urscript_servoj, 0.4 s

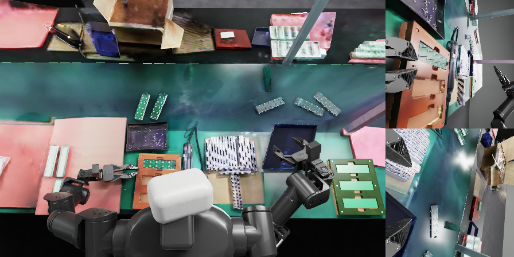R joints 3 -7 -47 -129 31 48 92, 381 -446 237, 77 31 -56, 37 -93 -1, 92. L joints -23 54 -82 -47 66 -62 -68, 295 251 49, 13 -96 -24, -99 -14 -1, 13. Camera 38 -44 1337, 35 0 -94, -2 -100 -1
servoj([0.0462, -0.1299, -0.8251, -2.2506, 0.5332, 0.8391, 1.6136]) # right
rq_move(0) # right
servoj([-0.4085, 0.9424, -1.4281, -0.8282, 1.1585, -1.0813, -1.1791]) # left
rq_move(219) # left

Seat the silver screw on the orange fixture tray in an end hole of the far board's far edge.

servoj([-0.4052, 0.9283, -1.4326, -0.8199, 1.1466, -1.0841, -1.1645]) # left
rq_move(218) # left
